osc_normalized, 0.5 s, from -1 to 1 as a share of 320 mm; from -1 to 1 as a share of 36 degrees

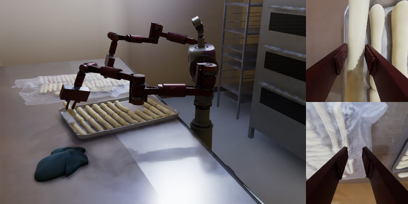R 720 -218 147, 29 9 -95, -31 95 -1, 25. L 838 278 77, 41 -19 -89, -80 -53 -26, 29. Base. Camera 186 2045 777, 7 -94 -34, -100 -8 0

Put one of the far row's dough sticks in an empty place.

[0.000, 0.000, 0.000, 0.000, 0.000, 0.000, 0.47, -0.029, -0.057, 0.010, -0.012, 0.007, 0.005, 0.39, 0.000, 0.000, 0.000]
